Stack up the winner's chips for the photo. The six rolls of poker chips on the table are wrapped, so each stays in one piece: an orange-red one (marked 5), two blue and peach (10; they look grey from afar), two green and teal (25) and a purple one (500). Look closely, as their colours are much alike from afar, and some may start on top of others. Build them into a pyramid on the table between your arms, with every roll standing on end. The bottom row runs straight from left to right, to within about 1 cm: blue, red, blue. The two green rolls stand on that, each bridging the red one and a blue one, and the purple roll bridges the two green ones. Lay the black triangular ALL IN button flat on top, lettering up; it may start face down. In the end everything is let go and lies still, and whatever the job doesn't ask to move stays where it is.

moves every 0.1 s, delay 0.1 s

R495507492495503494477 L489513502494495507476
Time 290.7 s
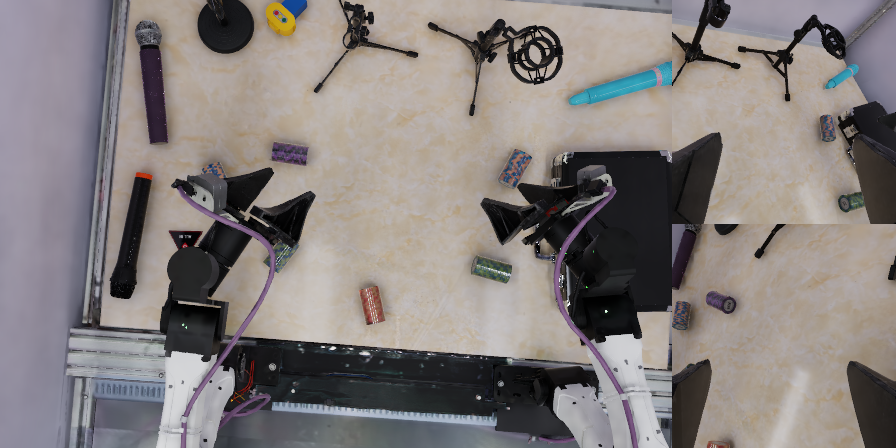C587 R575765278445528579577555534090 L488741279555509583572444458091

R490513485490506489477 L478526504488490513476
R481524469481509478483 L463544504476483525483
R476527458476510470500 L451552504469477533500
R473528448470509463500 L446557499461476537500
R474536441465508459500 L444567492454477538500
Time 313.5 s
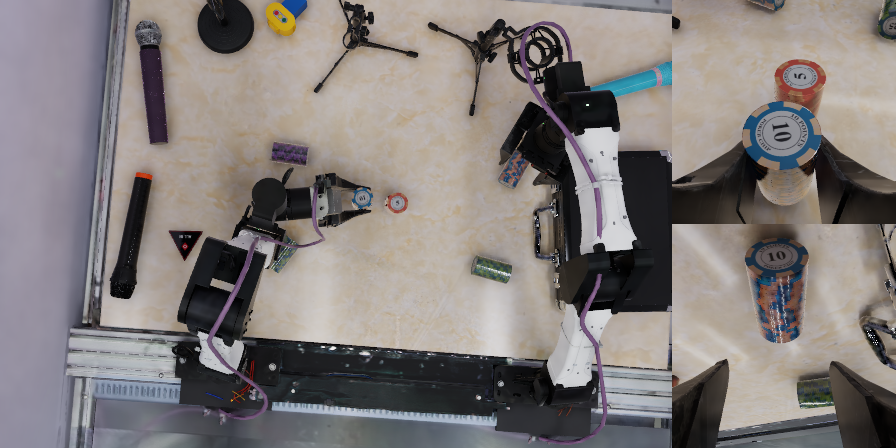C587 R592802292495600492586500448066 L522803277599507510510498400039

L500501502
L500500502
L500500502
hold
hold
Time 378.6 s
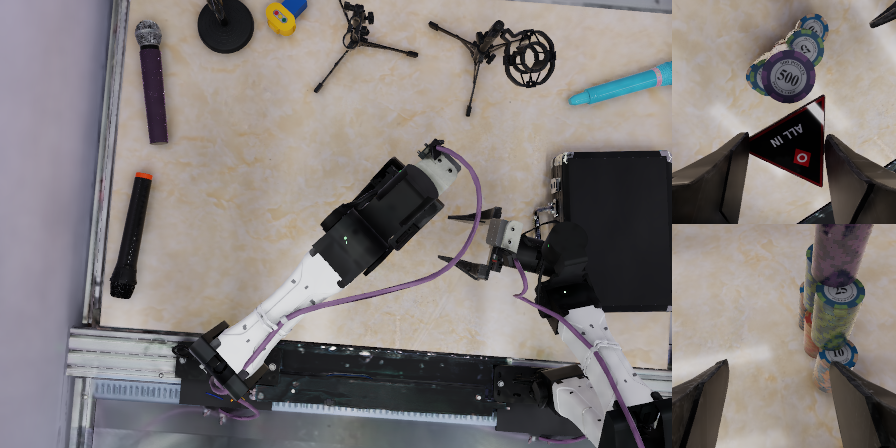C587 R553783259404516524524503597066 L530761271534587534571499430053

hold
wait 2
L509503509
L519507519501500499490
L523510523502500498490
L522508522503500497490
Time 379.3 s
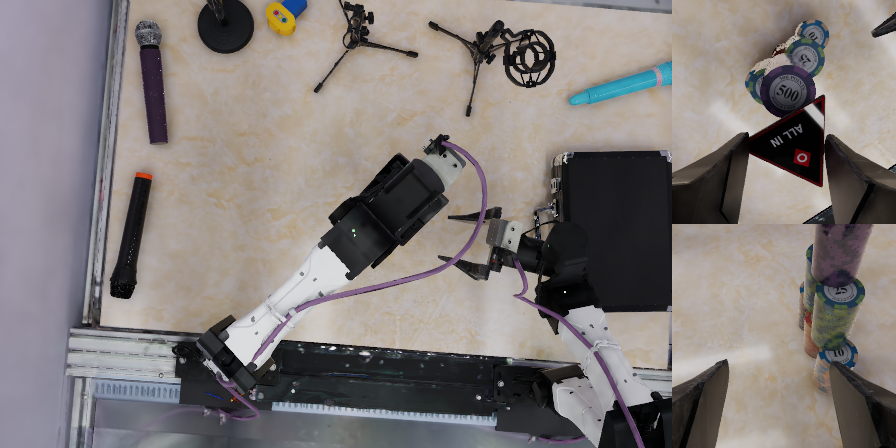C587 R553783259404516524524503597066 L533764274533588533571499430053

L514502513503500496490
L509498509503500496490
L505498505502500498490
L503498503
L501499502
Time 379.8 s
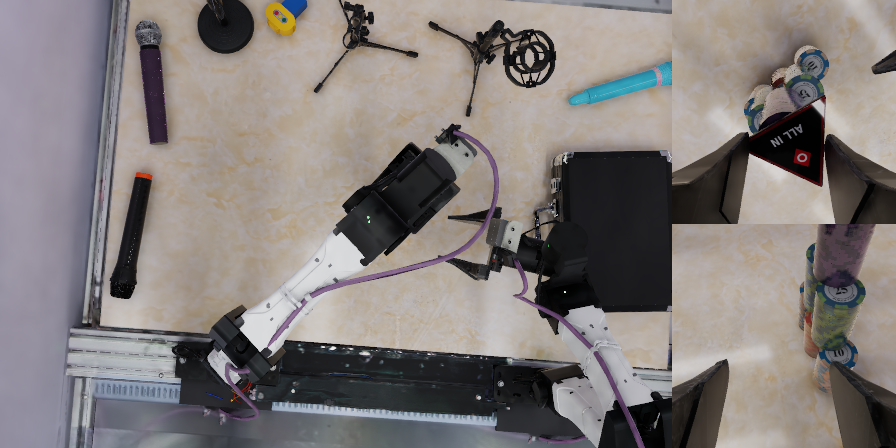C587 R553783259404516524524503597066 L537767278535587535571499430053

L501499502
L501498501
L501498501
L501498501
L501498501
L501498501
L501498501
L501498501
L500498501
L500498501
L500498501501500499526
L500498501501500499526
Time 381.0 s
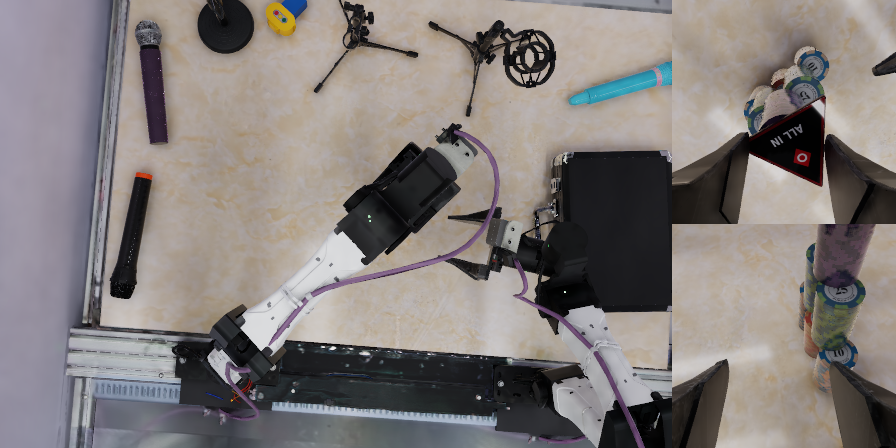C587 R553783259404516524524503597066 L537767278535587535571499430055

L500498501501500499522
hold
L498499499
L498500499
L498500499
L490490494499501501500
L483480489
L461468485498503501500
